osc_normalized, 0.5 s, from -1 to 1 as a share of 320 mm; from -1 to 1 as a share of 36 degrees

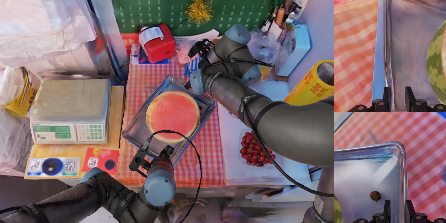R 619 -95 59, -5 47 -88, 77 -54 -33, 23. L 313 21 58, 51 2 -86, 75 -51 43, 23. Camera 73 4 955, 43 -1 -90, -1 -100 0

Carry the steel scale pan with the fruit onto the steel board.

[0.036, -0.023, 0.132, 0.000, 0.000, 0.000, 0.48, -0.034, 0.026, 0.131, 0.000, 0.000, 0.000, 0.47]
